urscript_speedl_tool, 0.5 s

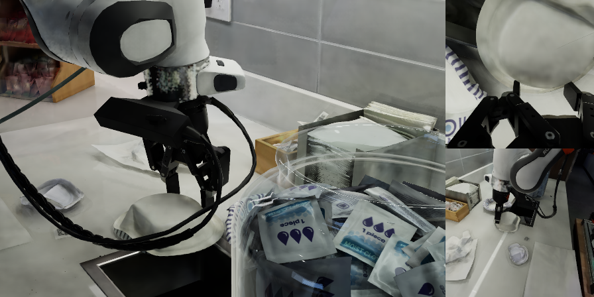R -47 377 778, 7 99 11, -80 -1 60, 61. Camera 406, 0 36 93, 100 0 0

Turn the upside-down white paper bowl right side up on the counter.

speedl(in_tool([0.001, 0.000, 0.001, 0.00, 0.00, 0.00]), a=5)
rq_move(76)
